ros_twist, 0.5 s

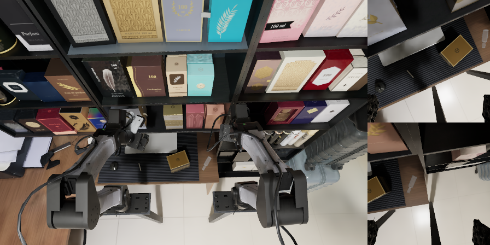R 263 -229 518, 38 -7 -92, -17 -99 1, 84. L 267 188 510, 39 -20 -90, -42 -91 2, 94. Camera -111 -24 1339, 47 1 -88, -2 -100 -2

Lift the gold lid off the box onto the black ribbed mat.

right_twist: {linear: {x: -0.007, y: 0.017, z: -0.108}, angular: {x: 0.00, y: 0.04, z: -0.09}}
right_gripper: {position: 0.076}
left_twist: {linear: {x: -0.003, y: -0.039, z: -0.105}, angular: {x: 0.00, y: -0.01, z: -0.20}}
left_gripper: {position: 0.094}
